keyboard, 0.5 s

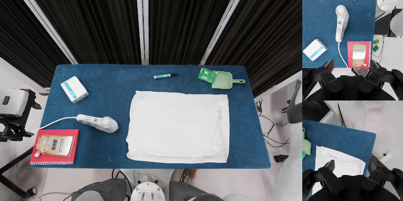R 497 553 137, 0 100 0, 19 0 -98, 85. L -391 535 141, 0 100 0, -2 0 -100, 85. Camera 858, 1 93 38, 100 -1 0

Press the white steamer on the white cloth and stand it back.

-
